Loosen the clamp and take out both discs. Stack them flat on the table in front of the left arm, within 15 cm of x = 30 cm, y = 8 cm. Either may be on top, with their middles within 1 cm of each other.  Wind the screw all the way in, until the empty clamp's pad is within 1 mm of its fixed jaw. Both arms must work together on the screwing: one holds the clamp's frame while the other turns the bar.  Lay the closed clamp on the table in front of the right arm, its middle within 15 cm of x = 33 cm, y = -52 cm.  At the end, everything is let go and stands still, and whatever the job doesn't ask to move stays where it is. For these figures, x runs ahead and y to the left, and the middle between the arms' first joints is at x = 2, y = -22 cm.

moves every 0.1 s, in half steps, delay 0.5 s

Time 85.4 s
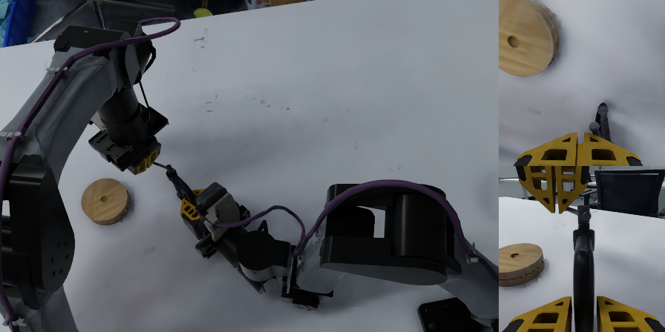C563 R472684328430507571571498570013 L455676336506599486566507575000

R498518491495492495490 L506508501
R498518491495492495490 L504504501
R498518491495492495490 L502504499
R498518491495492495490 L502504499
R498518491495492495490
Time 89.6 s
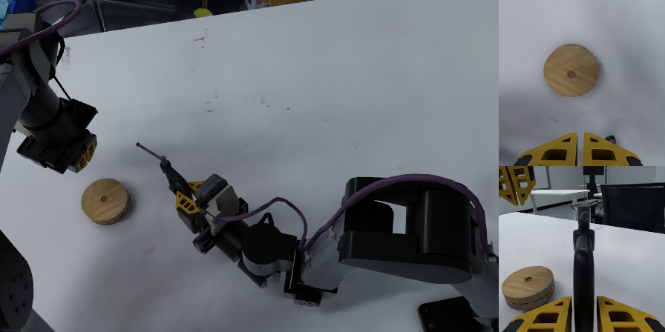C563 R471675328428501569569501572013 L435665333509600499544497590000

R662572530521496390490
R664586528520496387490
R664592528518496387490
R664588526516494386490
R661580525517494391490
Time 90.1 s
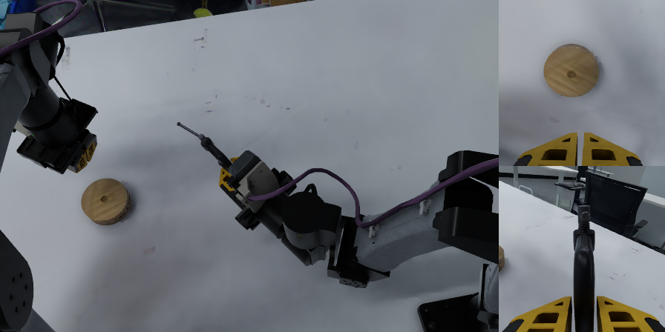C563 R494666337435516574567467566013 L435665333509600499544497590000

R659574525516494393490
R656574526515494397490
R654570528513496398490
R631566518504500418490
R605562509496504439490
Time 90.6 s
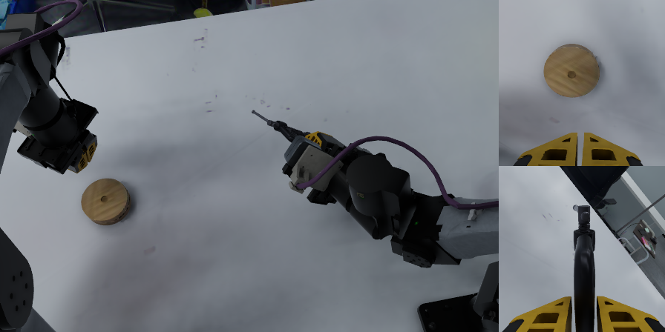C563 R528668348455534583540425552013 L435666333509600499544497590000

R557558494491498461490
R526556486488494472490
R507550481488492481490
R504544483489494485490
R506544483489496487490
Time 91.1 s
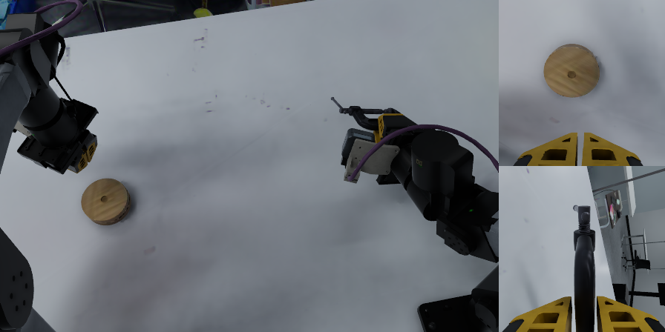C563 R555671357479538590509409540013 L435666333509600499544497590000

R506544483488496489490
R506538485488496491490
R502528490491498494490
R501520494493498494490
R501514496495500497490
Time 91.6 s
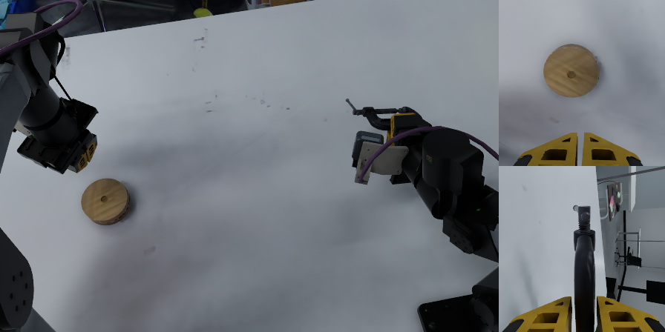C563 R557673356480540590502409541013 L435666333509600499544497590000

R503508497
R500504498
hold
hold
hold
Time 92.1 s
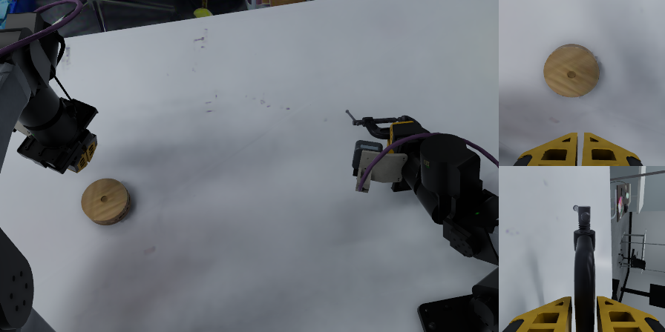C563 R557677355480544588499410544013 L435666333509600499544497590000

R501510504497500497490
R500520510495500495490
R497536520488502491490
R497538530486504488490
R491518543491506494490
R486498556499506498490
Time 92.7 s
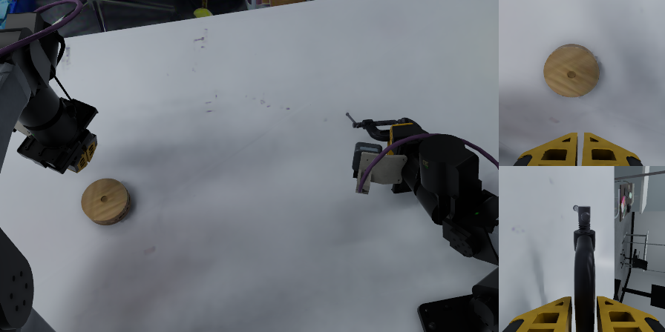C563 R557679354481546587497411546013 L435666333509600499544497590000

R486492558500506500490
R486498556500506498490
R488498549
R489496543502504500490
R495496528
